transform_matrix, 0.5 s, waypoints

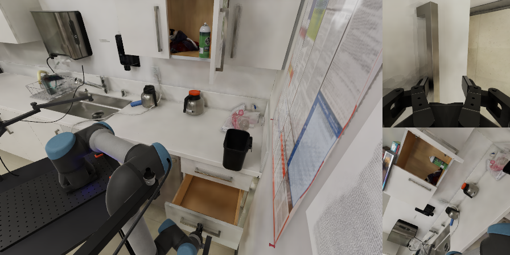R 378 -479 -289, 60 31 -74, -66 -34 -68, 50. Camera 15 -805 770, 55 60 -57, 74 -67 0
matrix: 0.453 -0.657 0.602 0.378 -0.891 -0.335 0.305 -0.479 0.001 -0.675 -0.738 -0.289; gripper: 0.050

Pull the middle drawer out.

matrix: 0.453 -0.659 0.600 0.367 -0.891 -0.334 0.306 -0.484 -0.001 -0.674 -0.739 -0.287
